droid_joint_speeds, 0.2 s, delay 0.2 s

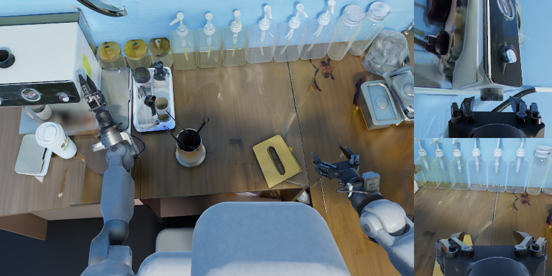R joints 35 -21 -102 129 71 -9 11, 417 -339 220, 79 20 -58, 23 -97 -1, 89. L joints 44 -76 -28 -57 -116 -12 49, 652 423 277, 78 40 49, -52 -3 85, 66. Camera 31 17 1312, 37 1 -93, 0 -100 -1

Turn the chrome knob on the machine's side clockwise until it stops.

[0.00, 0.00, 0.00, 0.00, 0.00, 0.00, 0.00, 0.00, -0.01, -0.01, 0.01, 0.03, -0.01, -0.02, 0.03, 0.36]
